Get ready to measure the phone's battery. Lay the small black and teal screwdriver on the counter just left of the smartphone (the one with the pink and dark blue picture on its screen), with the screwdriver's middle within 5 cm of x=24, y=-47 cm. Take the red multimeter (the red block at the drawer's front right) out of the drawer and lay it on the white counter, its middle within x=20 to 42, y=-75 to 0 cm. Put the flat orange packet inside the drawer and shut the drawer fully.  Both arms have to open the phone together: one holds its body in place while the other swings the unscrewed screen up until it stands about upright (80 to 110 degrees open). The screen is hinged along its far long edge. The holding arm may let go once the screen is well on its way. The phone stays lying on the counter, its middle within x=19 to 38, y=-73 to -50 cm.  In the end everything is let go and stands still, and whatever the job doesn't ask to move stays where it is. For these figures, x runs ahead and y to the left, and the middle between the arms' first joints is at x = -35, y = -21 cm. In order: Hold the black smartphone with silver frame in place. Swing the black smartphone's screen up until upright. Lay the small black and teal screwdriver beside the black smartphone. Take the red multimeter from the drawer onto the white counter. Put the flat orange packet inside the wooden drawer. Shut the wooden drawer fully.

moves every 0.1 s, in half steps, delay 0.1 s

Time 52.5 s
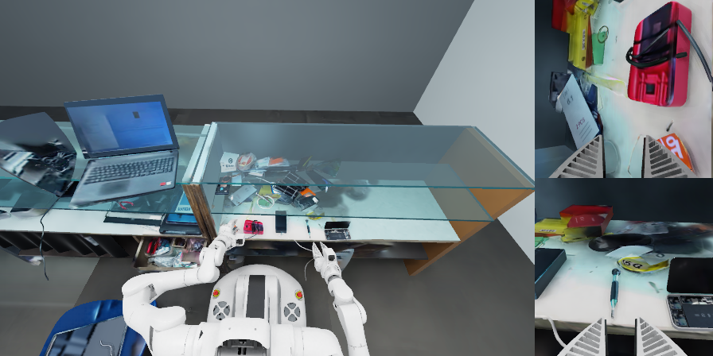C547 R566774386493548588600500508026e567758234 L454772416512556582500582443036e374723320

L455542535519492511494e508564456
L478548509508496507500
L490518507
L498502505
L501494506
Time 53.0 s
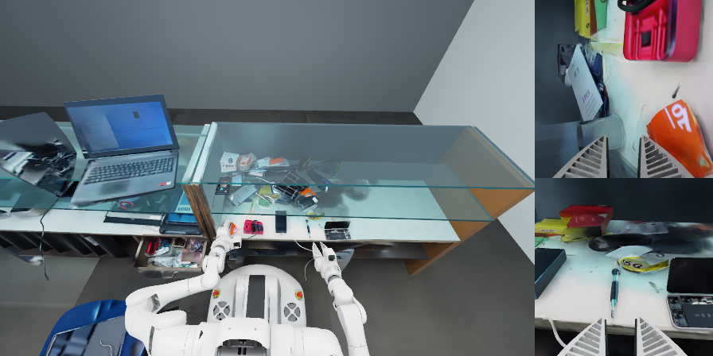C547 R566774386493548588600500508026e567758234 L446780422504546589498589454030e375733313

L500492504
L500492504
L500494504
L500496504
hold
hold
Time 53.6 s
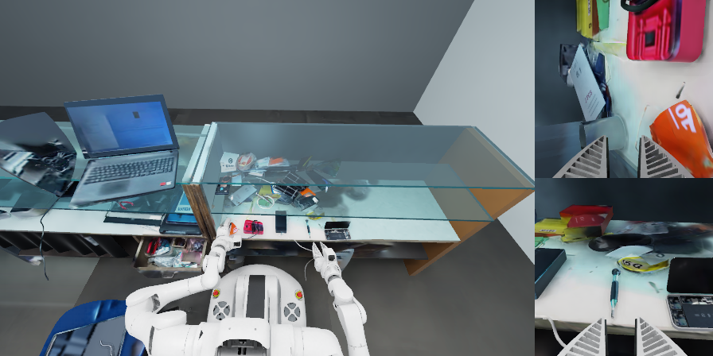C547 R566774386493548588600500508026e567758234 L446779423504546589498589454030e376733313

hold
L504518489
L507538481499502498500
L507544481
L502540486e502530468
L501528493e505530469
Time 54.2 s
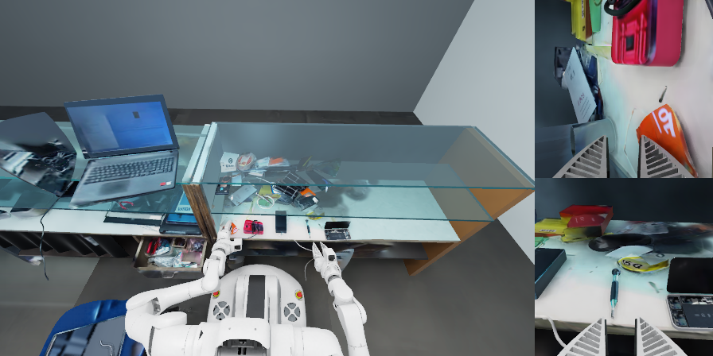C547 R566774386493548588600500508026e567758234 L446783421504544590498590456030e376736310

L505534487
L504520489
L503514488
L501512475e499514474
L501514460e496518464
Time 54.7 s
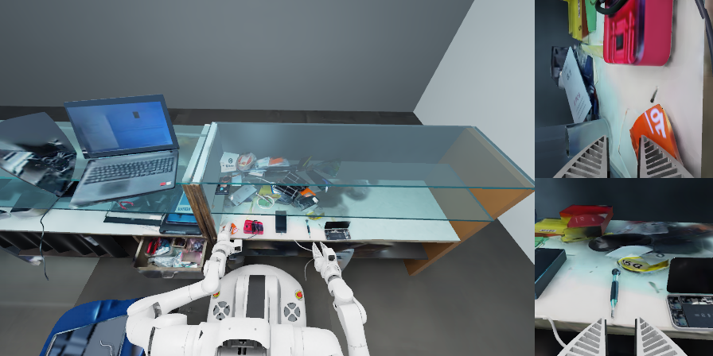C547 R566774386493548588600500508026e567758234 L446785420504544590498590456029e376740306

L505518455
L505516460
L500516471
L499516479e500514471
L499508485e501516470
